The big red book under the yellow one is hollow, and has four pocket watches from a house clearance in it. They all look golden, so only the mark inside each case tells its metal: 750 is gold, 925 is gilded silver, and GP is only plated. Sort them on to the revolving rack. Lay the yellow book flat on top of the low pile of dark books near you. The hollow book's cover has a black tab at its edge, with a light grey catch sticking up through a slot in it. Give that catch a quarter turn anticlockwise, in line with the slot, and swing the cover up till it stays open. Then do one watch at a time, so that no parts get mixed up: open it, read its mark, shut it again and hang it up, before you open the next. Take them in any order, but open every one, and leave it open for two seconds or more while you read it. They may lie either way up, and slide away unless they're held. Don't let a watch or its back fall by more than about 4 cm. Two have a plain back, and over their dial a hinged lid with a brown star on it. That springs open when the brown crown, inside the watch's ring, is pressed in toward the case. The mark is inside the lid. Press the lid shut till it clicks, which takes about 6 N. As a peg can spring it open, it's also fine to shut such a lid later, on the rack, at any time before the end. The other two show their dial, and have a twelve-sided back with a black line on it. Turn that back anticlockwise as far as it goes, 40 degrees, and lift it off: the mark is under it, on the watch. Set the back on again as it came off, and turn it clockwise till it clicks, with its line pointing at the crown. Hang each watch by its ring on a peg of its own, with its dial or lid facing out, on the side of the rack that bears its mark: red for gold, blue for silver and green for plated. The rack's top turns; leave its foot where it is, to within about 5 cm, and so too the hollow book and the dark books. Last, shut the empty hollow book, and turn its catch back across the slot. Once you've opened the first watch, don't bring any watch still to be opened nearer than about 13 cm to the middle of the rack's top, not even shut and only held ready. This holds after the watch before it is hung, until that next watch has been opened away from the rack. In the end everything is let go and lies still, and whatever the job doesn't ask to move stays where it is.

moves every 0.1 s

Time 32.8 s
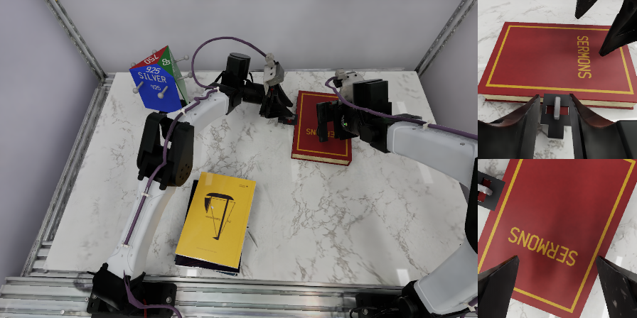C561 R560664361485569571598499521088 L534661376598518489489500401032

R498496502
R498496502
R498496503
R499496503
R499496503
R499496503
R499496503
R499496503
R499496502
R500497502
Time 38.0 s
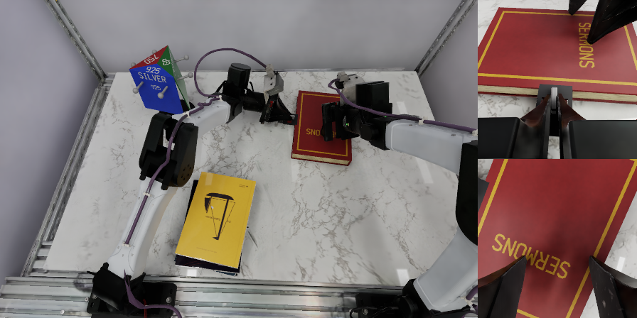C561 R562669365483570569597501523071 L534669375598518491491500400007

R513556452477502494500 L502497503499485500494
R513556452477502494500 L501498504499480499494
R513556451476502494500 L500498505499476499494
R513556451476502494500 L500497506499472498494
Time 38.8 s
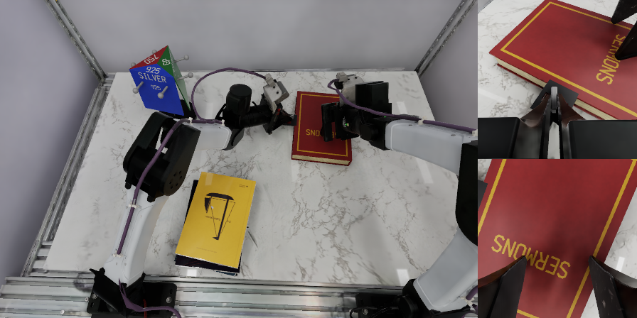C561 R562669364483570569597501523070 L533669376590520538539500408007

R514556452476502494500 L497489512502462495494
R514556451476502494500 L497489512502462495494
R514556451476502494500 L496489512502461495494
R514556452477502494500 L496488512502461495494
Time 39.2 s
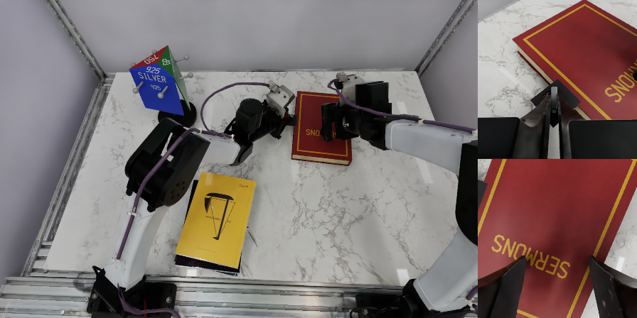C561 R562669364483570569597501523070 L533669376573520566567500426007

R514556452477502494500 L497487512502460495494
R514556452477502494500 L498489512502460496494
R514556452476502495500 L497490513502460497494
R514556452476502495500 L497490512502462497494
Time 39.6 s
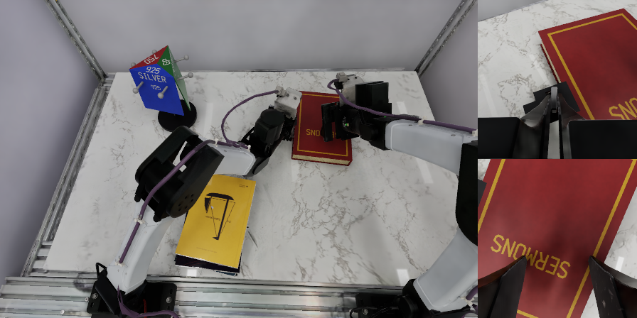C561 R562669364483570569597501523070 L533668376546521586588501453007

R513556452476502495500 L497491511502463497494
R513556452477502495500 L497490511504467496494
R513556452477502495500 L498489510505470496494
R513556452477502495500 L498494508505477497494
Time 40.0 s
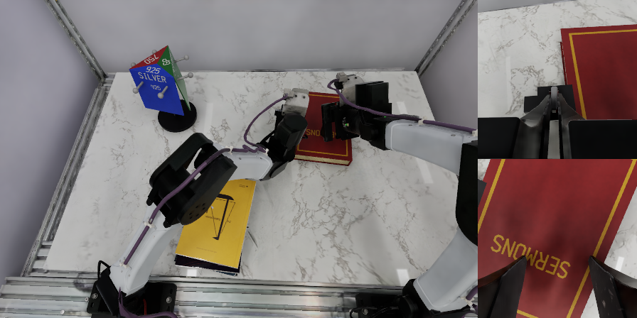C561 R562669364483570569597501523070 L532668377520522595598501480007

R513556452476502495500 L498499507505483498494
R514557451476502495500 L498499507505489498494
R514556452476502495500 L499499507505492498494
R514556452476502495500 L499498507505493499494
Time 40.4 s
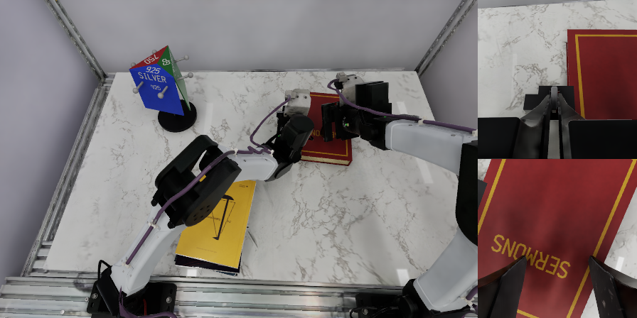C561 R562669364483570569597501523070 L532668377514522597599501486007

R514556452477502495500 L499498507505494499494
R513556452477502495500 L499498507505494499494
R514556452477502495500 L499497507505494499494
R514556452476502495500 L499497507505494499494
R514556452476502495500 L500497506504497498494
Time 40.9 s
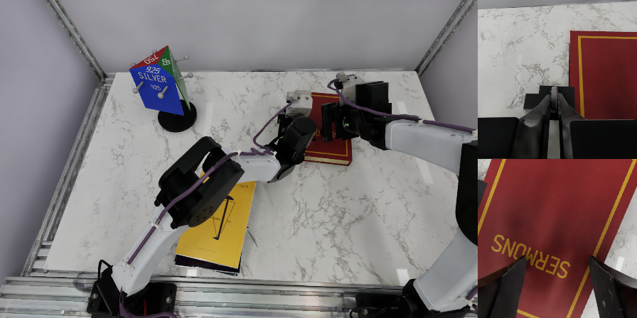C561 R562669364483570569597501523070 L532669377509520598600502490007

R514556452476502495500 L502497505503499498493
R514556452477502495500 L502497505502500498493
R514556452477502495500 L502497505
R513556452477502495500 L502497505502500498493
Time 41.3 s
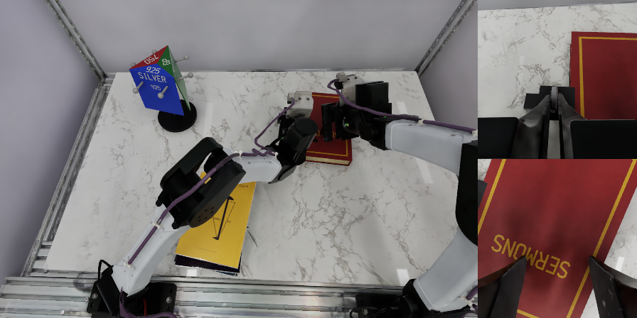C561 R562669364483570569597501523070 L532668377508519598600503491008

R514556451476502495500 L503497505502501498493
R514556452476502495500 L503497505502501498493
R514556451476502495500 L503497505501501497493
R514556452476502495500 L503497505501501497493
R514556452477502495500 L503497505501501497525
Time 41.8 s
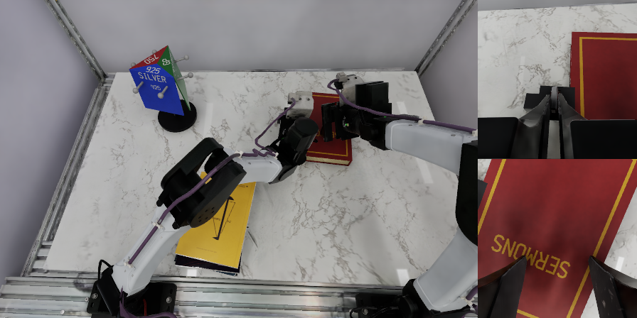C561 R562669364483570569597501523070 L532668377507519598600503492008

R513556453477502495500 L503497505501501497525
R513556453477502495500 L502497504501501497522
R514556452476502495500 L500500502
R508527479490502497500 L499489500499502500500
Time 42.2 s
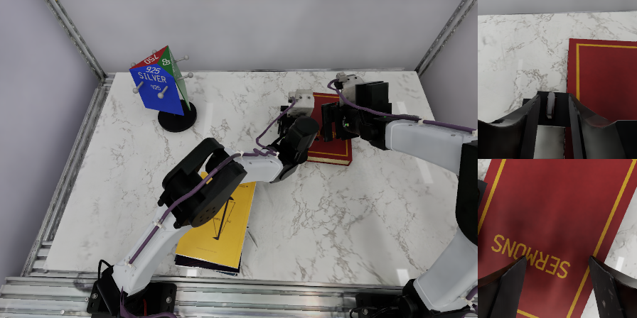C561 R562669364483570569597501523070 L533667378507517598600501492032

R503498505504502500500 L498475499498502501500
R503477506504502500500 L490473495495502503500
R503457506503502500500 L482471492494503504500
R497448504504501495500 L463460479491505503505
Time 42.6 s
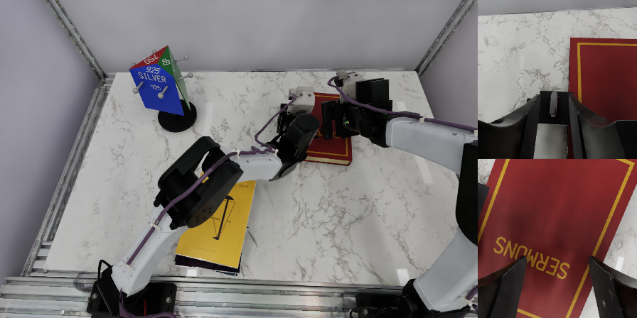C561 R562666366483570570597501523070 L531664377509520598599503490032

R492443501506499491500 L444459466489506502505
R481461498512495479500 L433467455486507503508
R471483497515490469500 L433473452486507502505
R463494498517487461507 L437484449485508502508
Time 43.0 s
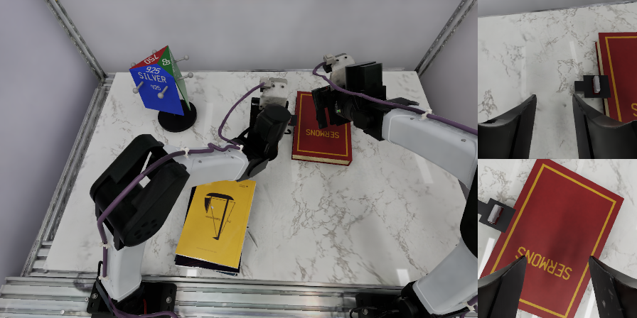C561 R556654368487565575595487527070 L514653368511528595599504487040

R463496501519486458507 L438496446483509503505
R467490506520488457508 L439502445482510505508
R467486510522489457500 L439503445483510506505
R467487509521489457505 L440502445484510505508
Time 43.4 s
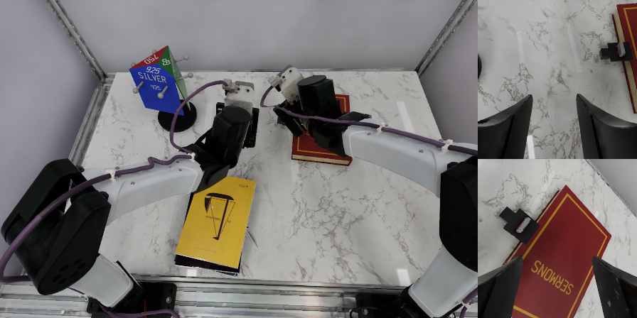C561 R538651368493553585573445540079 L493647354517540590598503480049

R465483510522489457500 L440504444484510505500
R463479510523488458506 L441507444483511505507
R461477509524488459500 L442509443482511505500
R466490505522486458506 L443512442482512505507
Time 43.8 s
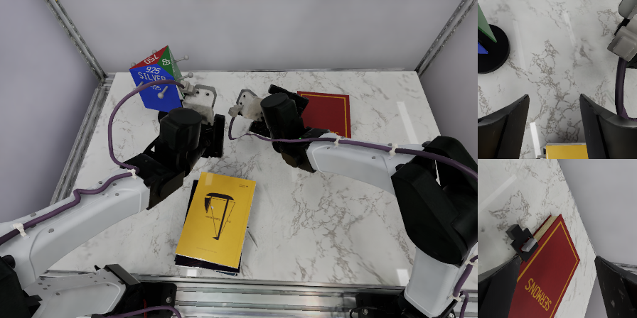C561 R524650369495539592538416538085 L475641343521546586597502475057

R470501501520485458500 L444516440481512505505
R480506503516491470500 L445518438481513505508
R488509505511496481500 L447520438480514505505
R503520506506500491500 L447521442481512505508
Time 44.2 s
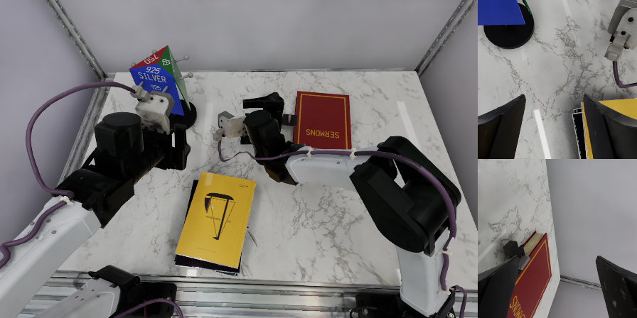C561 R515652371491530595508405530087 L455636332524553582596501472066

R512529506504502495500 L448522447483510505505
R515535505502502497500 L469524458485510504500
R515541502500502497500 L491523468488510502500
R514534500499502497500 L509520477490511500500
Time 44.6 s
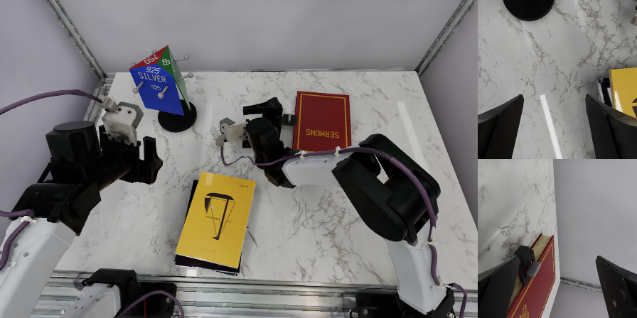C561 R516659373492528596506404529087 L441638324521560577596503471070

R510524498499502498500 L511517482492509499500
R507513496 L509515485494507499500
R506507496 L507513486494505499500
R506508496 L506512488495504499500
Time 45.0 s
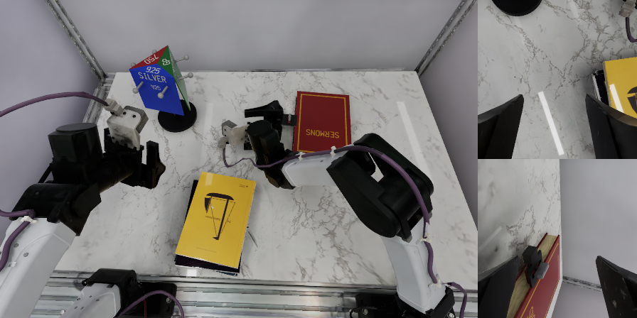C561 R517663373493529596505404529087 L443639322526562574594502466070

R506509495 L504511490496503499500
R506509495 L502508494497501500500
R505508496 L501504497
R503505498
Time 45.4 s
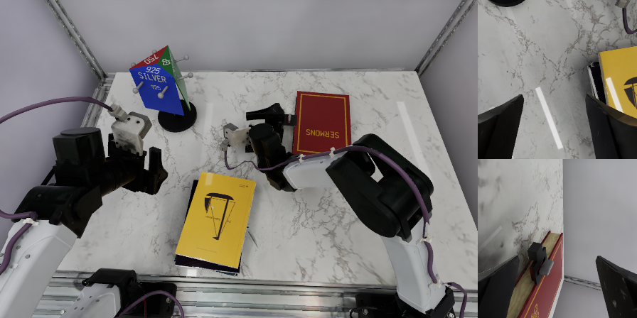C561 R518664372493529595505405529087 L445642319528565570593500463070

R502502500 L499499501
R502501500 L498499502
R502501500 L498499502
L498499502
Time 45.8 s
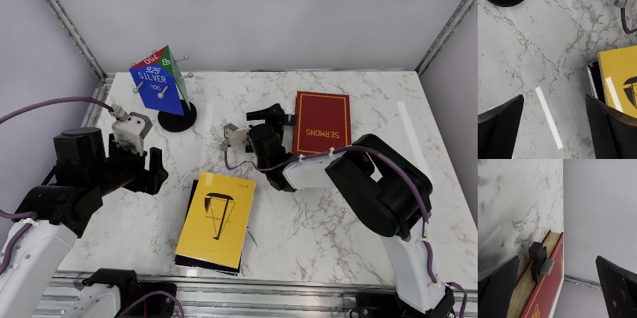C561 R518664372494529596505404529087 L445642319529565570593500462070

L498499502
L498499502
L499499502
hold
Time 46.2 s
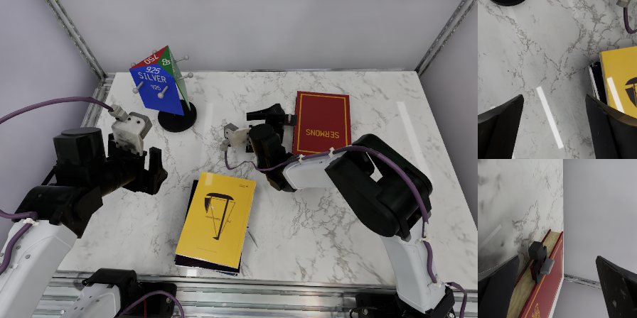C561 R518665372494529596505404529087 L444642320527565571593501463070

hold
hold
hold
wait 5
R498496506501500501500
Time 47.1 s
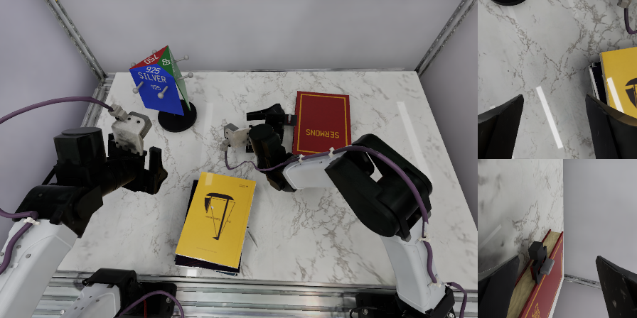C561 R518665372494529596505404529087 L444642320527565571593500464070

R497492512503500503500
R497495515503500503500
R496495517503499503500
R495492519503498503500
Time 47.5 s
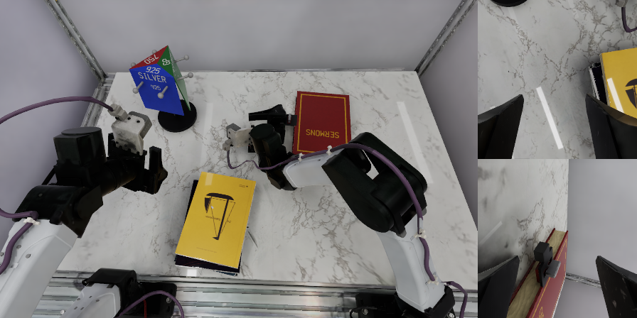C561 R520668374496530595504405530087 L444642320527565571593501464070

R494490519502497503500
R494488520502497503500
R496488520501497502500
R497490519501497502500
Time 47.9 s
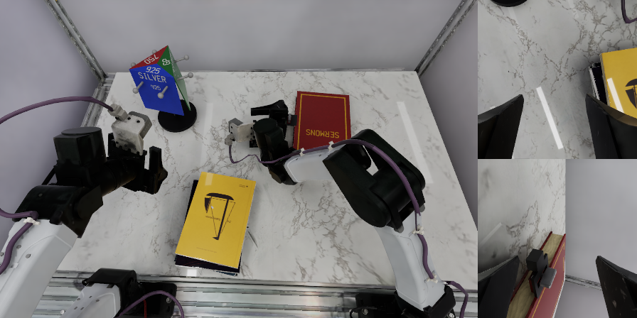C561 R522667378496529596505405529087 L444642320527565571593501464070

R497493518500496501500
R498491512500497503500
R498489505499497506500
R497484501500498508500
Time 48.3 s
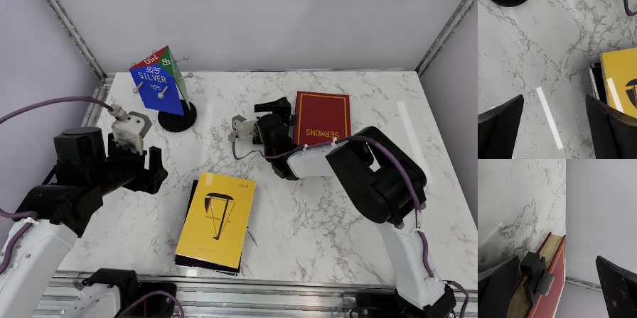C561 R524668381496530595505405530087 L444642320527565571593501464070

R496481499500497510500
R498473498501498513500
R500464498502498516500
R501451499504498521500
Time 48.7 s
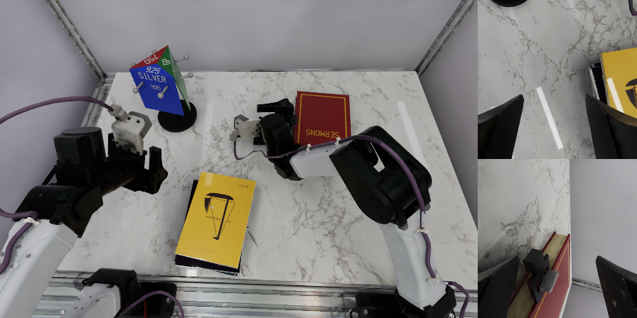C561 R525668380493532595511406532087 L444642320527565571593501464070

R502443500506498525500
R503438499507497528489
R505437498508497530489
R509436497508497532483
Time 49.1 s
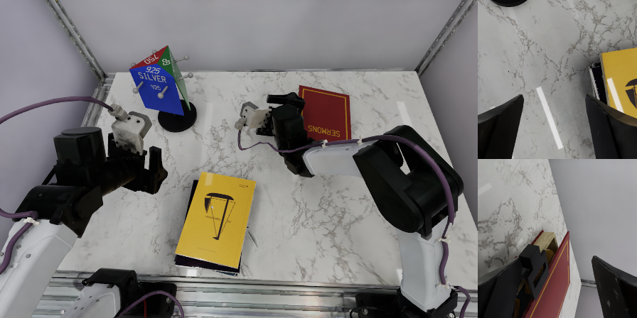C561 R528658379488528595529409530076 L444642320527565571593501464070

R511434496509498534490
R514433495510497536484
R515432495510497537490
R517433494510497537484
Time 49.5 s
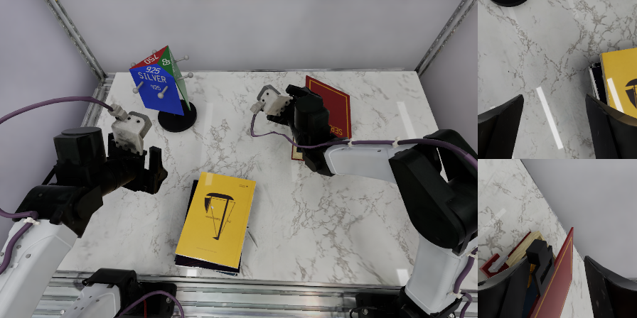C561 R534648378483521596550417527060 L444642320527565571593501464070

R519435493510497537490
R521438492510496536483
R522440491510496536489
R524443490510495536483
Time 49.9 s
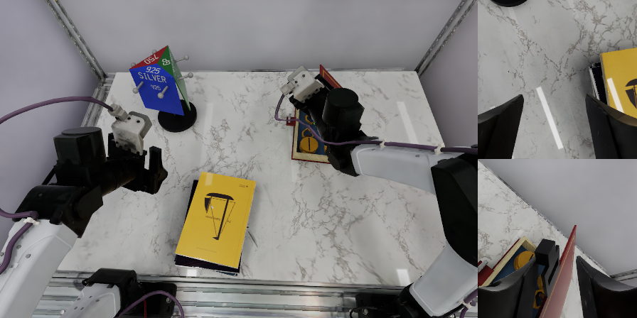C561 R544636376481510598574437521041 L444642320527565571593501464070

R524445489511495535490
R526447488511494535489
R528448488511494535495
R530451488511493534500
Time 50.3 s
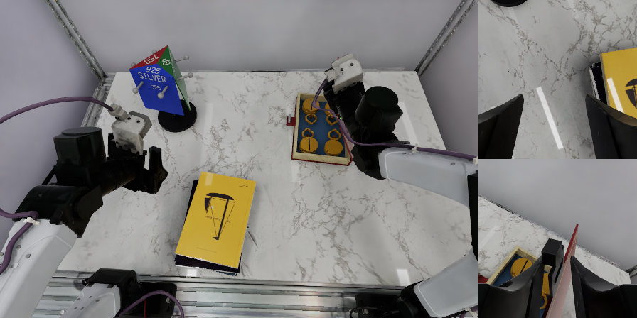C561 R556628374481500598590460517029 L444642320527565571593501464070

R532453487511493533500
R518459489510493525500
R518462488510493525500
R520464487510492525500
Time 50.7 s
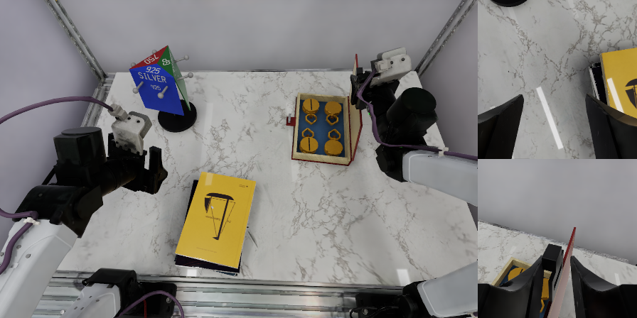C561 R568623373483491598597481515029 L444642320527565571593501464070

R514469487509493521500
R522473489509494521500
R523477490508494523500
R526480488509493524500
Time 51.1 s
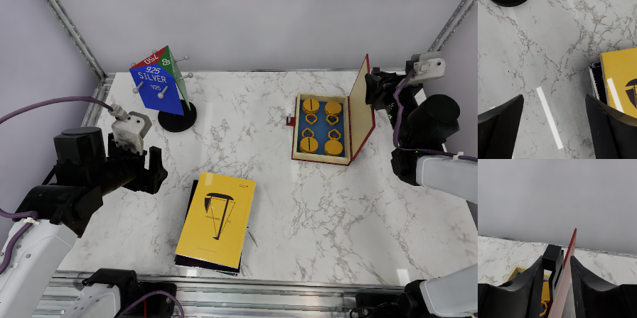C561 R577621371486484598599500514029 L444642320527565571593501464070

R528483489508494524500
R518485491507494518500
R509489494506493515500
R505492495505494513500
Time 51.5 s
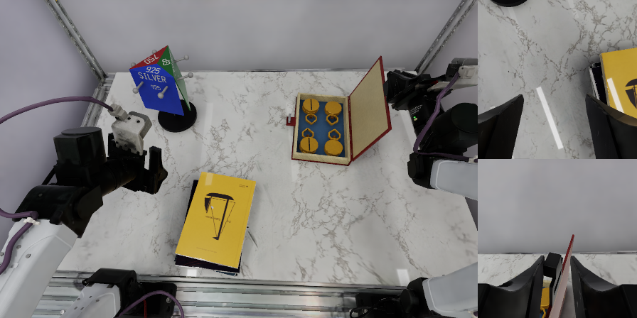C561 R588619369490477597598517514029 L444642320527565571593501464070

R506494495505495512500
R506495495504496510500
R505495496503497507500
R502495497502497505500
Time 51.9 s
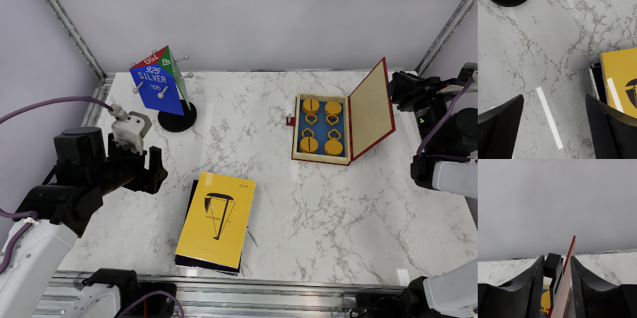C561 R591620369493475596596525514029 L444642320527565571593501464070

R501497497502497504500
R502500498501497503500
R503502498501498503500
R502501498500498503500
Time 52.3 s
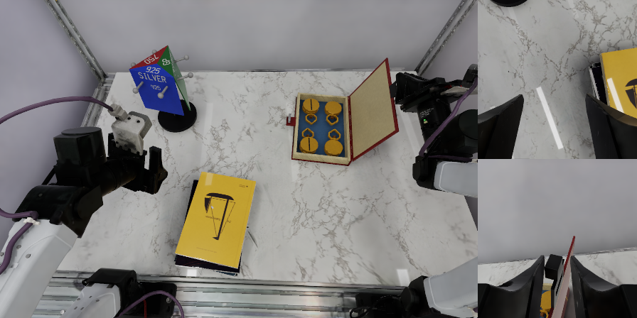C561 R593621369494474596595528513029 L444642320527565571593501464070

R498499498501497502500
R497497498501497502500
R497497498501497501500
R497497498
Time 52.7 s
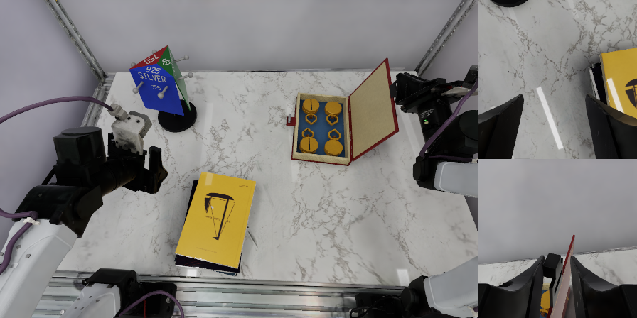C561 R594621369494474596595529514029 L444642320527565571593501464070

R497497498
R497497498
R497497498
R497497499
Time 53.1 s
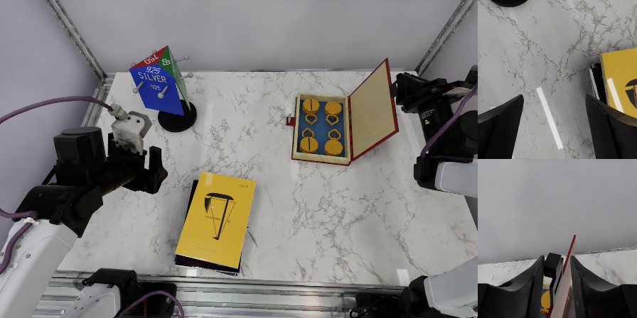C561 R594621369493474596595529515029 L444642320527565571593501464070

R497497499
R498497499
R499498500
R499498500
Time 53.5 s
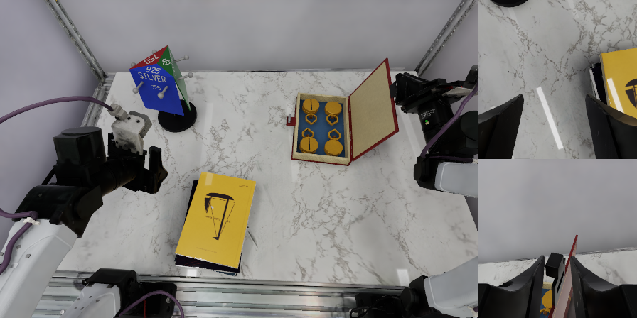C561 R593621368492474596594529516029 L444642320527565571593501464070

R499498500
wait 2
R500499500500501500522
R500498500501501500522
R498493485498501500521
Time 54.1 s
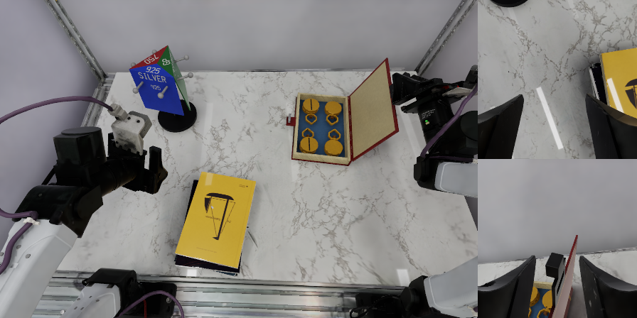C561 R593621368492474596594529516050 L444642320527565571593501464070

R497487471495500501506
R495481460495501501508
R493474458497501501506
R481480471488504501500
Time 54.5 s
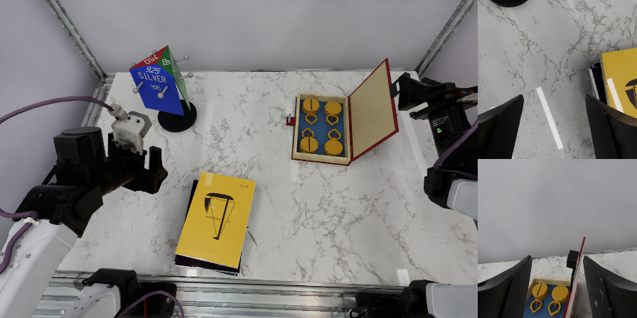C561 R591612358492473596594529516058 L444642320527565571593501464070

R470494486477507502500
R457506495464509505500
R452511498456510507500
R462532500449512506500
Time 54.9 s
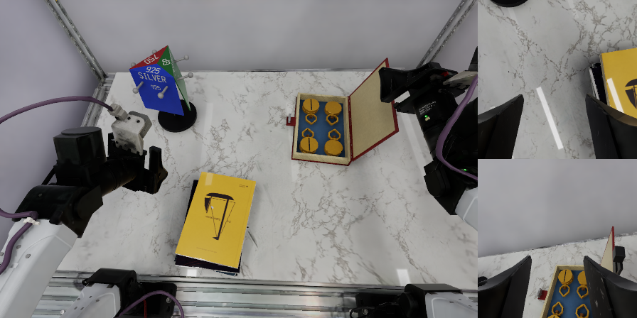C561 R575603354492488599593535512059 L444642320527565571593501464070

R469558499443513505500
R474577498439512504500
R475586496438510503500
R475586492440508504500
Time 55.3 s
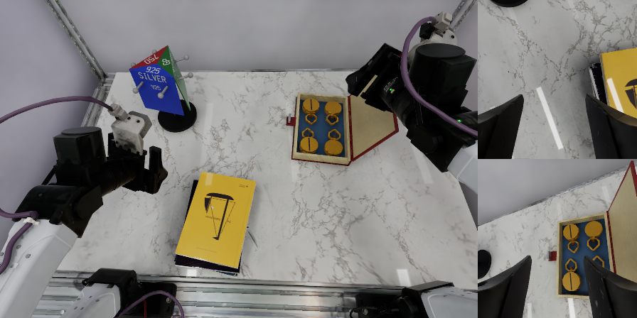C561 R561617357497540592590541485059 L444642320527565571593501464070

R473578487443506505500
R473572486446506506500
R473568485447506506500
R473565484447506506500
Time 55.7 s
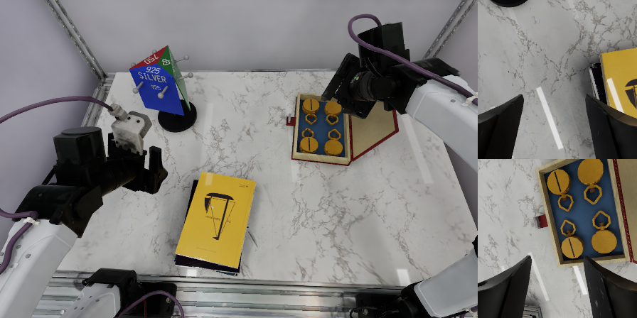C561 R553637360497578563586534462059 L444642320527565571593501464070

R473563481447506506500
R478559478450506504500
R483556474452505501500
R492557470459504497500
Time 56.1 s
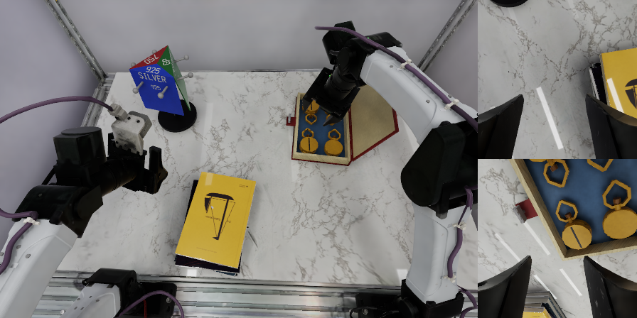C561 R545655363495596527582520447059 L444642320527565571593501464070

R499557470464502494500
R504540468473501494500
R504519473482500495500
R503501478489500497500
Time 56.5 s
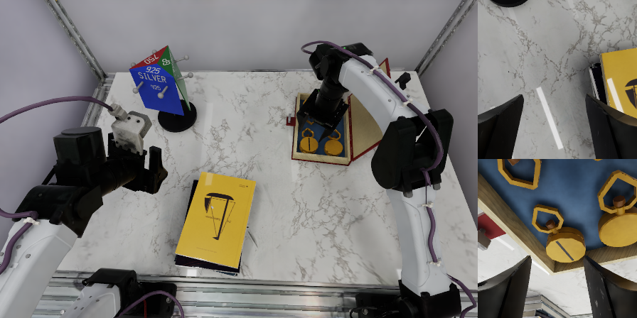C561 R546670359498600505582504443059 L444642320527565571593501464070

R501491484494500498500
R500491487495500499500
R500491488496500499500
R500492489496500499500
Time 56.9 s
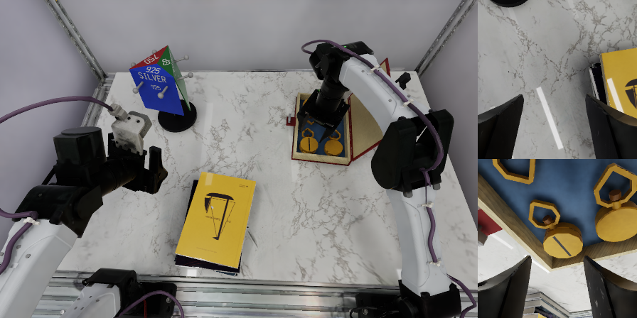C561 R546668358499600503582503442059 L444642320527565571593501464070

R500495490496500499500
R500496493
R500498497
R501501498
